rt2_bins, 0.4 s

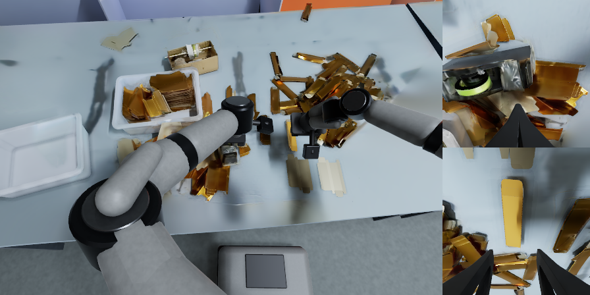R 532 -39 90, 27 1 -96, -1 100 1, 41. L 464 193 144, 0 0 -100, -100 -1 0, 0. Camera 147 223 757, 43 0 -90, 0 -100 0

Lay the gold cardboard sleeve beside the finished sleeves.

0 128 130 128 129 129 130 137 128 128 128 128 128 128 255
